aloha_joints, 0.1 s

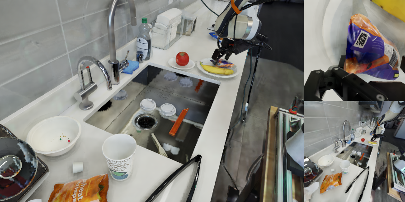R joints -38 33 -10 -122 19 169 -37, 398 -488 203, 14 -21 -97, 50 86 -12, 89. Camera 272 604 695, 35 -71 -61, -88 -48 6
[-0.662, 0.569, -0.180, -2.132, 0.339, 2.954, -0.641, 1.00]

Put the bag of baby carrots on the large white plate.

[-0.660, 0.564, -0.182, -2.139, 0.336, 2.955, -0.640, 1.00]
